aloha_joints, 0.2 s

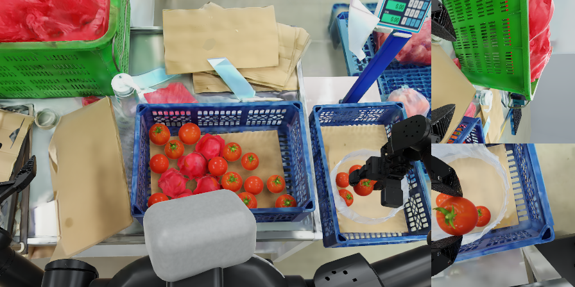R joints -72 -72 85 -69 61 -74 27, 339 -509 234, -7 3 -100, 19 98 2, 60. L joints 0 10 60 -137 -10 57 -88, 377 455 509, 90 -34 -26, -35 -94 1, 92. Camera 12 -26 1397, 38 -1 -92, -2 -100 1
[0.007, 0.183, 1.043, -2.395, -0.172, 1.000, -1.539, 1.00, -1.254, -1.260, 1.490, -1.210, 1.063, -1.293, 0.477, 0.65]

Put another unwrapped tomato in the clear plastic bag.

[0.007, 0.183, 1.043, -2.395, -0.172, 1.000, -1.539, 1.00, -1.215, -1.234, 1.510, -1.172, 1.274, -1.267, 0.255, 0.61]
